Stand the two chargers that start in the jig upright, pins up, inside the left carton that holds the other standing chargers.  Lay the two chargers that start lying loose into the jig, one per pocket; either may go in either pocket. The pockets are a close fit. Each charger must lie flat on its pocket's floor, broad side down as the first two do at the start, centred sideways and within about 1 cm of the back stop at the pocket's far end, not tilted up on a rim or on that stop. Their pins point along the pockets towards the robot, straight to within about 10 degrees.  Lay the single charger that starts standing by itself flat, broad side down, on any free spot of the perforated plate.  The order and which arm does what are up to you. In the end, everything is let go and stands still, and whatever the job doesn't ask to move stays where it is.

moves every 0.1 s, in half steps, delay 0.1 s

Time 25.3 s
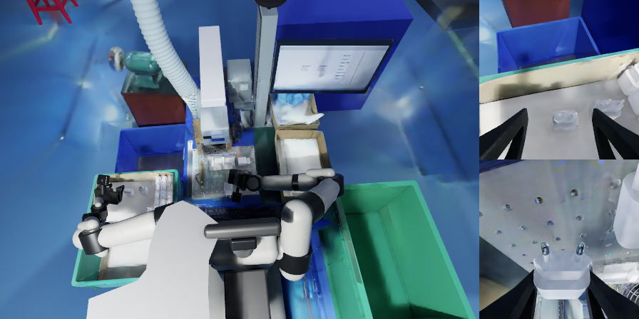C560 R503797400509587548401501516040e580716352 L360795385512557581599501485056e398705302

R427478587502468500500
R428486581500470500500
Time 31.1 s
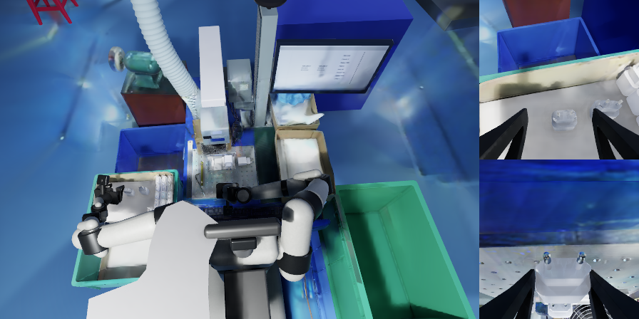C560 R489805386499587550400500498043e572724353 L360795385511557581599500486056e398704302

R500498504500500500490
R500498504500500500495
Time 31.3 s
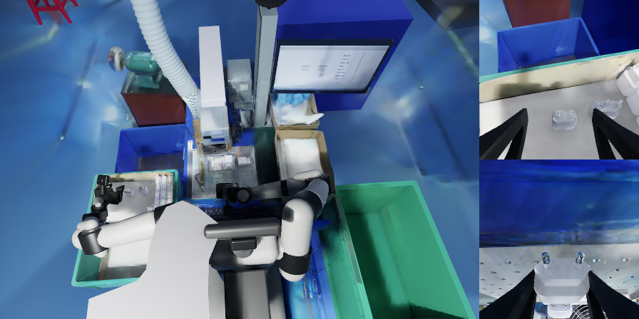C560 R489805386499587550400500498041e572724353 L360795385511557581599500486056e398704302

R500498502500500500495
R498486506500498498495
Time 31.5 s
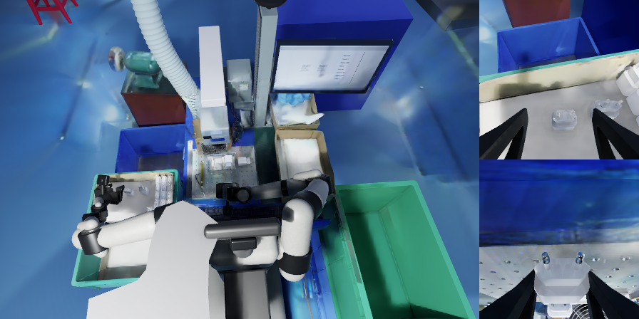C560 R489805386499587550400500498041e572724353 L360795385511557581599500486056e398704302

R497476510500498500505
R487454533
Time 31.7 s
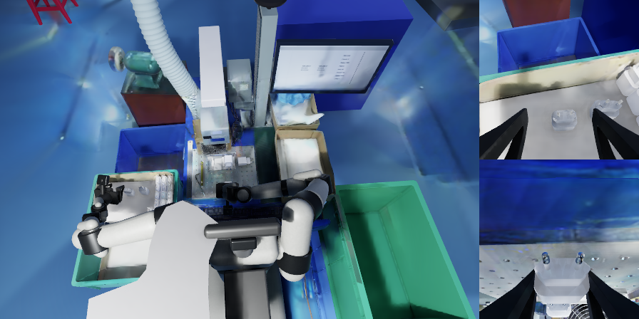C560 R488804386499587550400500497041e572723353 L360795385511557581599500486056e398704302

R480438553
R467444586502498498500
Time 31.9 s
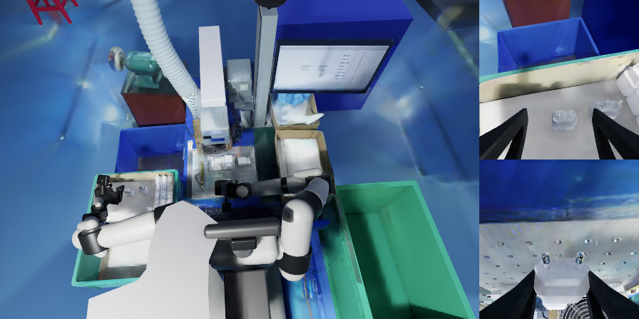C560 R487800389498587549400499497041e572721354 L360795385511557581599500486056e398704302

R456462603502494498500
R454478607
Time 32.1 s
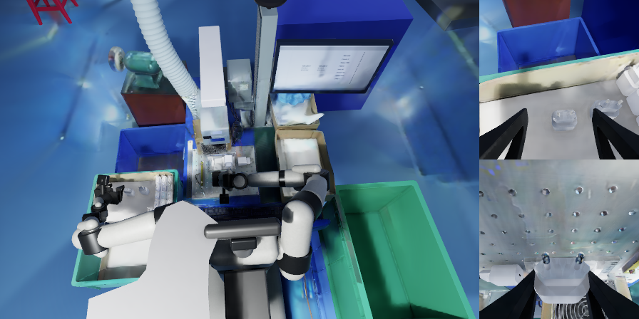C560 R483795399498587550400500496041e569719357 L360795385511557581599500486056e398704302

R450484599500494500500
R459504571
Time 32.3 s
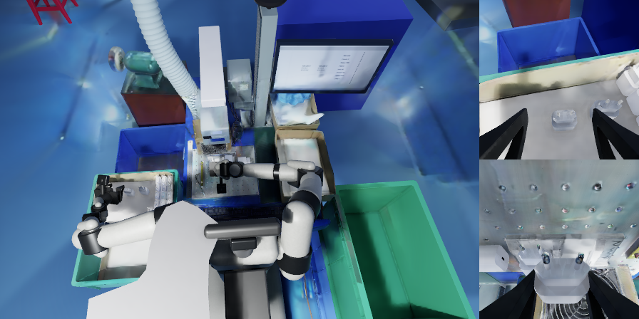C560 R480794410498587550400501495041e563719359 L360795385511557581599500486056e398704302

R470522550
R484526523
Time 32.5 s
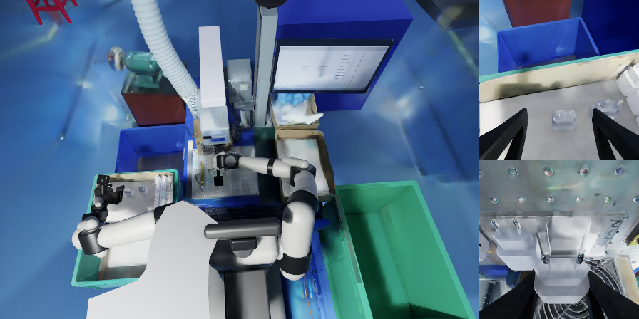C560 R476794418497587550400500494041e557719361 L360795385511557581599500486056e398704302

R491526507
R496510504
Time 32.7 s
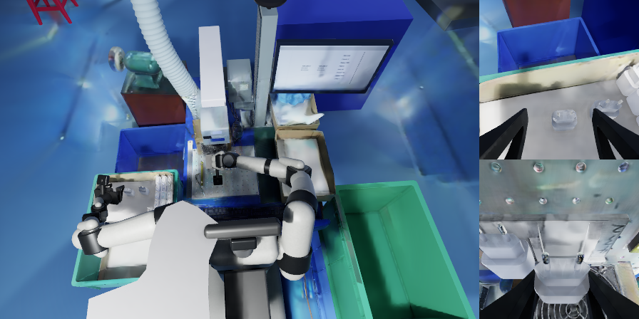C560 R475797419497587550400501494041e555721361 L360795385511557581599500486056e398704302

R496502502
R498496502
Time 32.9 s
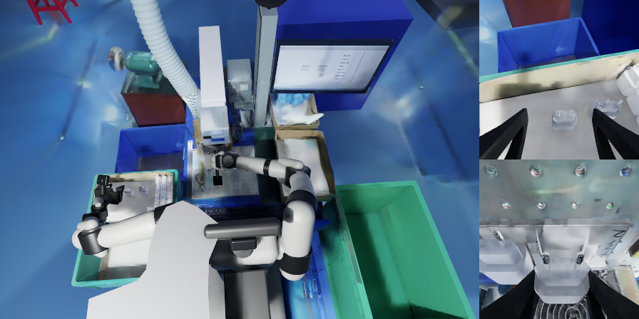C560 R475798419497587549400501493041e554721361 L360795385511557581599500486056e398704302

R498496502
hold
R498504502
R498510504
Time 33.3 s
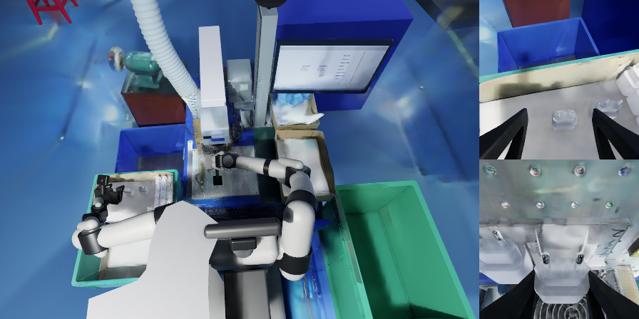C560 R475798419497587549400500493041e554721361 L360795385511557581599500486056e398704302

R498520506
R499528508498498500500
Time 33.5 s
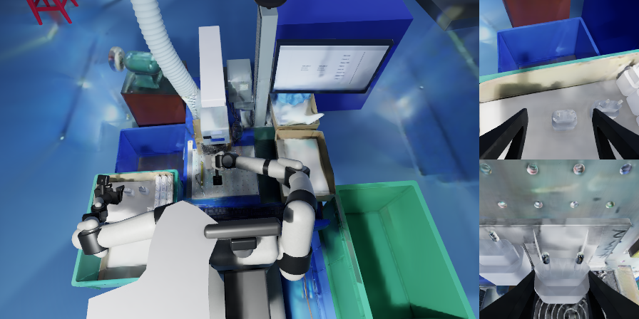C560 R475799420497587550400500493041e553722361 L360795385511557581599500486056e398704302

R500522506
R498512504
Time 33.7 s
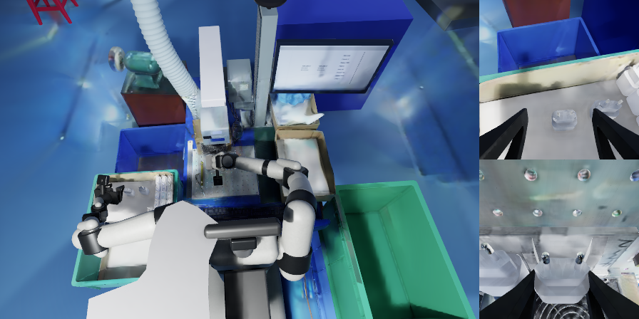C560 R475802421497587549400501493041e552723361 L360795385511557581599500486056e398704302

R496504502500500502514
R496502500500500500509
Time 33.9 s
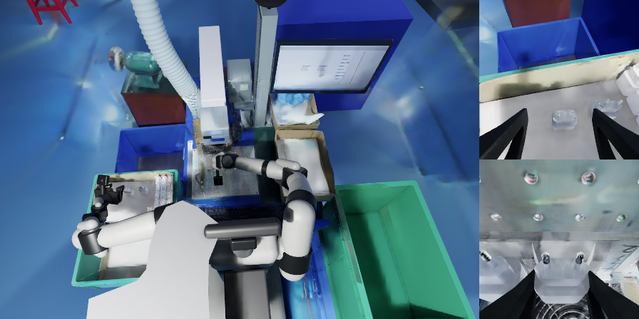C560 R475803421497587549400500492042e552723361 L360795385511557581599500486056e398704302

R500500500500500500505
hold
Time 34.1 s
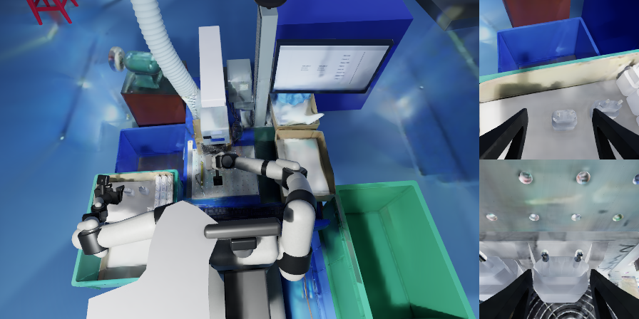C560 R474803421496587549400500492050e552723361 L360795385511557581599500486056e398704302

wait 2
R502496496
R504492494
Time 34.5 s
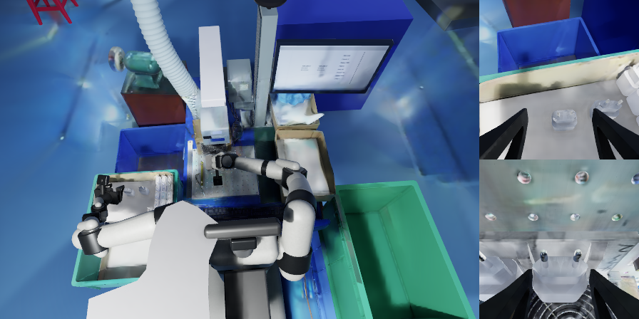C560 R474803421496587549400500492049e552723361 L360795385511557581599500486056e398704302

R505474486
R509462481
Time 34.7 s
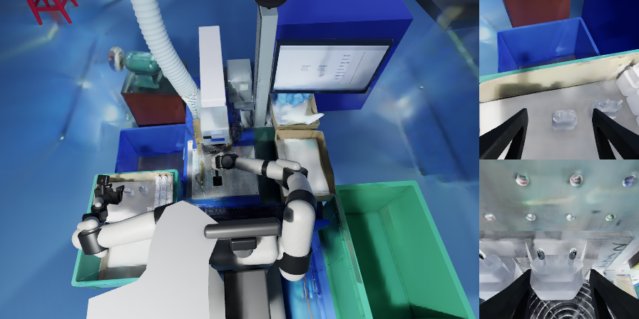C560 R474802420495587549400499491049e553723361 L360795385511557581599500486056e398704302

R508444477
R508442473
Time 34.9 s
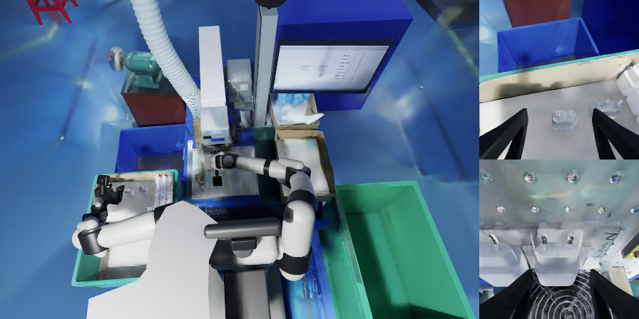C560 R474797418495587549400499491049e555721361 L360795385511557581599500486056e398704302

R508456477500502498511
R507470486500502498511
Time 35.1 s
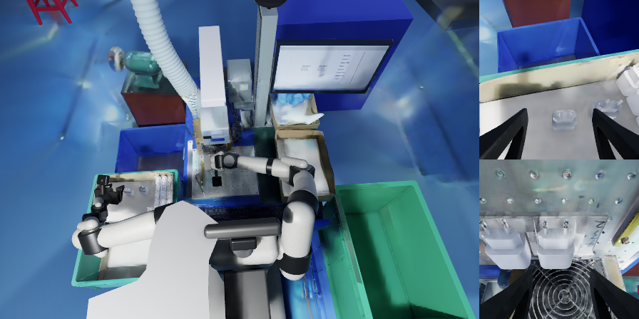C560 R474791415495587549400499491051e558719361 L360795385511557581599500486056e398704302

R508488495500504498507
R506496498
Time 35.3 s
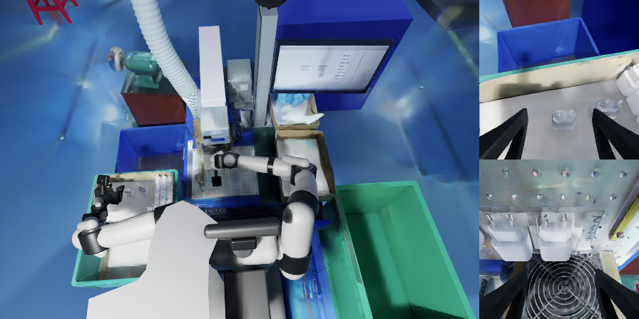C560 R474789414495587549400499491059e559717361 L360795385511557581599500486056e398704302

R506500498
R504502498
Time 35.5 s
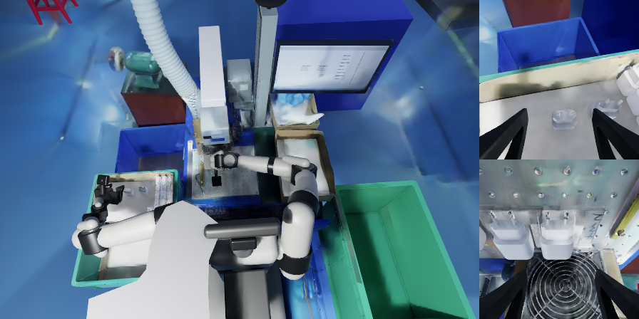C560 R474788414496587549400499492059e559717361 L360795385511557581599500486056e398704302

R504502498
R504500500
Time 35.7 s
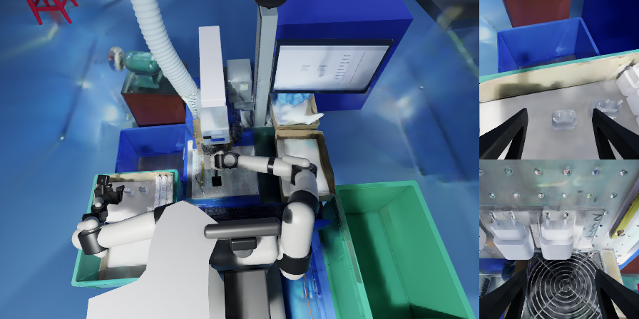C560 R474789414496587549400499492059e559717361 L360795385511557581599500486056e398704302

R504500500
hold
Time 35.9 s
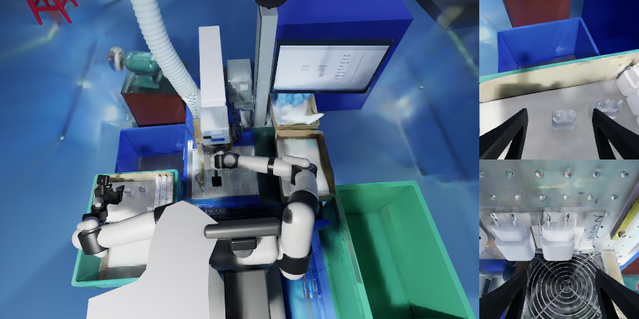C560 R475789414496587549400500492059e559717361 L360795385511557581599500486056e398704302

hold
hold
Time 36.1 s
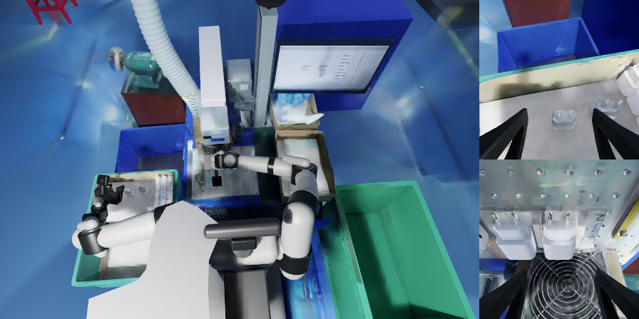C560 R475789414496587549400500493059e559717361 L360795385511557581599500486056e398704302

hold
hold
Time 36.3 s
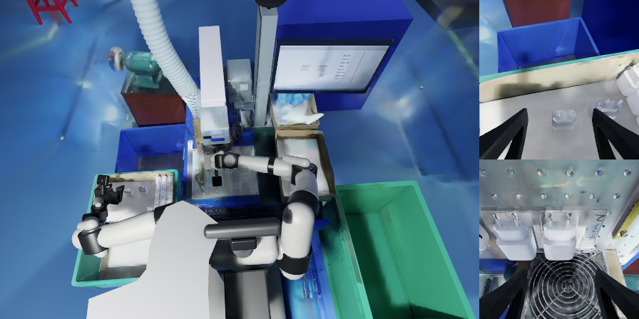C560 R475789414496587549400500493059e559717361 L360795385511557581599500486056e398704302

hold
hold
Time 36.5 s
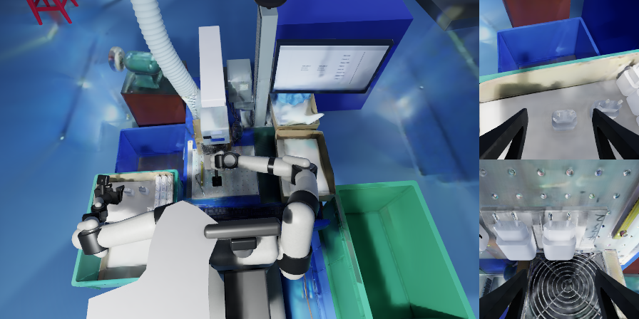C560 R475789414496587549400500493059e559717361 L360795385511557581599500486056e398704302

hold
hold
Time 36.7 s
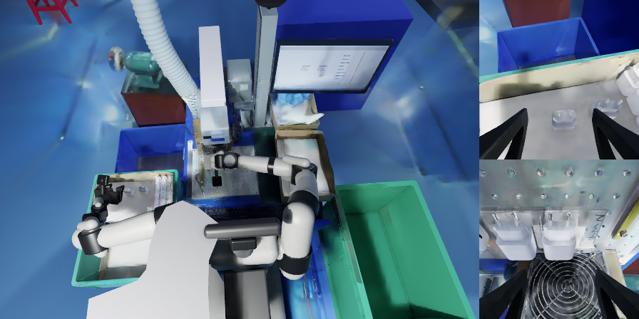C560 R475789414496587549400500493059e559717361 L360795385511557581599500486056e398704302

hold
hold
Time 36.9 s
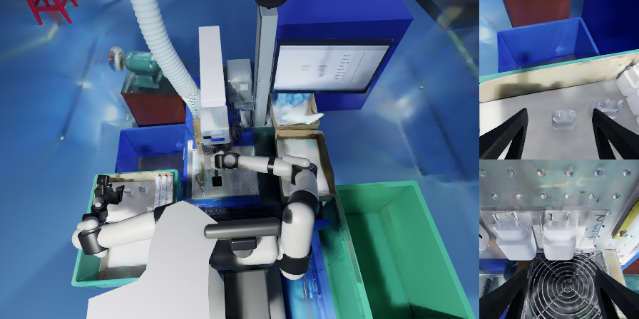C560 R475789414496587549400500493059e559717361 L360795385511557581599500486056e398704302

hold
hold
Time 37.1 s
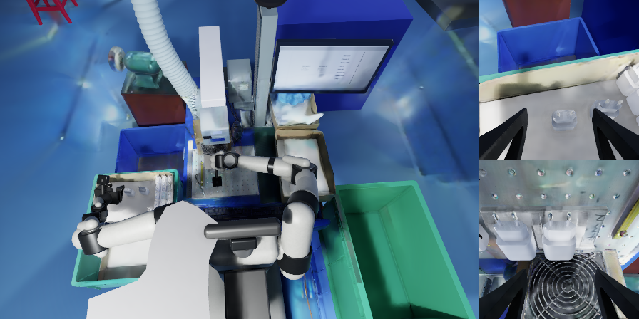C560 R475789414496587549400500493059e559717361 L360795385511557581599500486056e398704302

hold
hold
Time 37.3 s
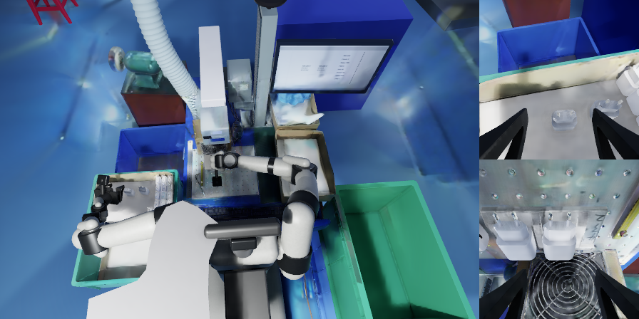C560 R475789414496587549400500493059e559717361 L360795385511557581599500486056e398704302

done
